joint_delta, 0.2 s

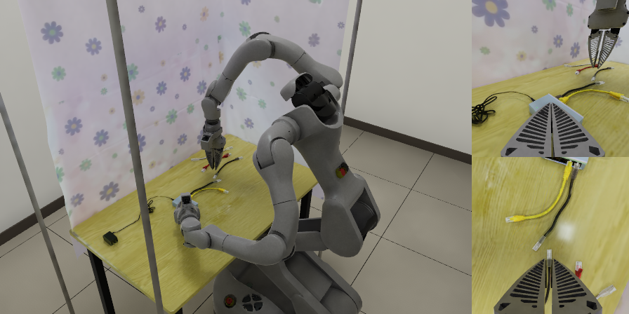R joints 83 19 -165 -99 98 -3 32, 448 -59 64, -1 -1 -100, 97 25 -1, 9. L joints 91 26 -18 -117 -17 6 -45, 417 197 39, 69 -63 -35, -67 -74 0, 0. Camera -584 1223 1241, 48 -67 -56, -82 -58 0

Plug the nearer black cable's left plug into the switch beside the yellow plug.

R530508450478508569511499 L504502501500505507502500
